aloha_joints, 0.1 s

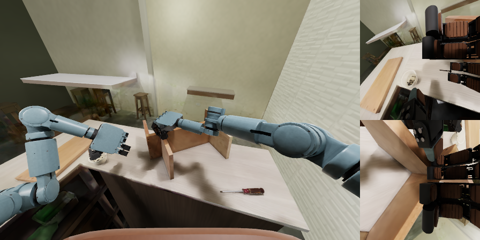R joints 1 111 109 20 -86 -30 53, 539 101 175, 0 2 -100, -85 -53 -1, 0, tips -73 -89 89, -67 -95 101, -41 -92 86, -14 -82 62, 5 -92 53. L joints -137 -71 -102 98 -64 -121 -88, 460 338 158, 48 68 -54, 56 -72 -41, 78, tips -76 68 112, -89 155 115, -68 172 112, -12 82 60, 8 92 54. Torso joints 380. Base. Camera 50 1 561, 86 0 -50, 0 -100 0
[-2.400, -1.243, -1.784, 1.702, -1.111, -2.110, -1.532, 0.53, -0.076, 0.068, 0.112, -0.089, 0.155, 0.115, -0.068, 0.172, 0.112, -0.012, 0.082, 0.060, 0.008, 0.092, 0.054, 0.024, 1.941, 1.909, 0.354, -1.505, -0.530, 0.920, 0.00, -0.073, -0.089, 0.089, -0.067, -0.095, 0.101, -0.041, -0.092, 0.086, -0.014, -0.082, 0.062, 0.005, -0.092, 0.053, 0.380, 0.000, 0.000, 0.000]

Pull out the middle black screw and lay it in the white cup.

[-2.395, -1.228, -1.803, 1.689, -1.118, -2.109, -1.547, 0.53, -0.076, 0.067, 0.113, -0.089, 0.155, 0.115, -0.068, 0.172, 0.112, -0.012, 0.082, 0.060, 0.008, 0.092, 0.054, 0.024, 1.941, 1.909, 0.354, -1.505, -0.530, 0.920, 0.00, -0.072, -0.089, 0.090, -0.068, -0.096, 0.101, -0.041, -0.092, 0.086, -0.014, -0.081, 0.062, 0.005, -0.092, 0.053, 0.380, 0.000, 0.000, 0.000]
